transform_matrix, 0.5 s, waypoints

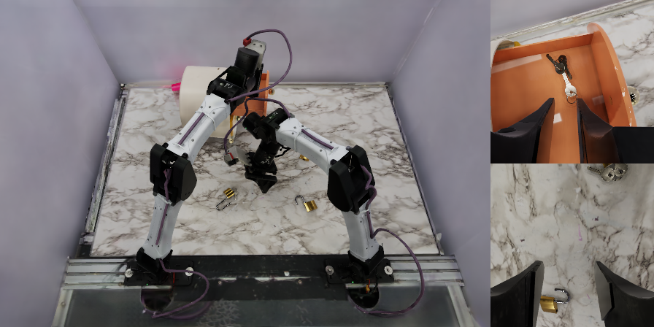R 258 -10 96, -34 36 -87, 94 18 -30, 53. L 547 18 240, 83 -26 -49, -30 -95 -1, 23. Camera -154 49 962, 49 -1 -87, -1 -100 0
right matrix: -0.050 0.938 -0.344 0.258 0.917 0.180 0.356 -0.010 0.395 -0.298 -0.869 0.096; gripper: 0.053
left matrix: 0.468 -0.297 0.832 0.547 -0.151 -0.955 -0.256 0.018 0.870 -0.006 -0.492 0.240; gripper: 0.023

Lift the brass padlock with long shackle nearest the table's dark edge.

right matrix: -0.532 0.806 -0.261 0.266 0.731 0.592 0.339 0.089 0.428 -0.011 -0.904 0.068
left matrix: 0.459 -0.297 0.837 0.531 -0.148 -0.955 -0.258 0.030 0.876 -0.005 -0.482 0.279
